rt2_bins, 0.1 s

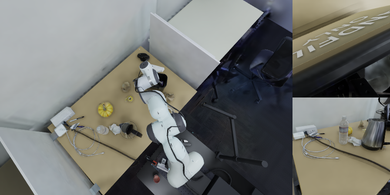R 535 -403 67, -32 -21 -92, -91 -19 36, 45. Camera 273 49 1300, 21 -22 -95, -75 -66 -1

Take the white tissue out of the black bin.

0 128 128 128 128 128 128 240
